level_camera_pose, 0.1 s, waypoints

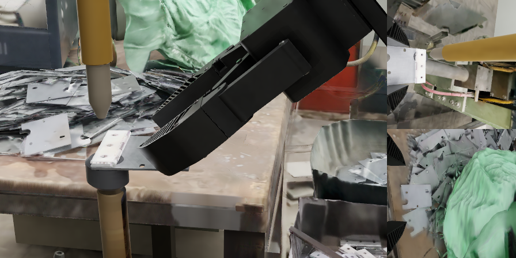R 165 279 1118, -61 76 21, 33 0 94, 76. L -26 190 443, -76 65 8, 10 0 99, 56. Camera 387, -1 38 93, 100 2 0
R541570529439576521533500594076 L493547361424565508510500599056

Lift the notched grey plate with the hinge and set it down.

R541570530439577521533500594076 L494547361424565508511500599042
